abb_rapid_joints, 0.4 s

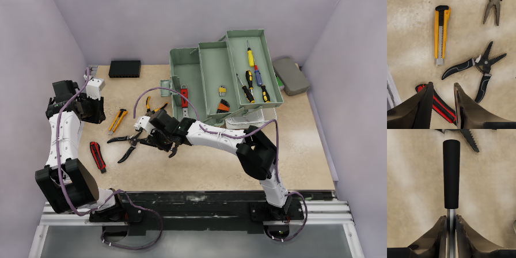R joints 62 119 94 -26 -5 -9, 249 148 92, 20 58 -79, 94 -33 0, 11. L joints 20 81 68 -42 22 28, 337 377 184, 61 -17 -77, -27 -96 0, 28. Camera -161 15 972, 48 -1 -88, -1 -100 0
T_ROB_R: MoveAbsJ [61.7,119.3,94.0,-26.3,-5.2,-9.2], vmax, fine, tool0;
T_ROB_R: g_MoveTo 10.6;
T_ROB_L: MoveAbsJ [20.1,80.9,68.5,-41.9,21.7,27.8], vmax, fine, tool0;
T_ROB_L: g_MoveTo 27.7;

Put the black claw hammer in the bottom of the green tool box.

T_ROB_R: MoveAbsJ [61.4,115.6,100.2,-31.5,1.8,-1.9], vmax, fine, tool0;
T_ROB_R: g_MoveTo 0.0;
T_ROB_L: g_MoveTo 28.1;
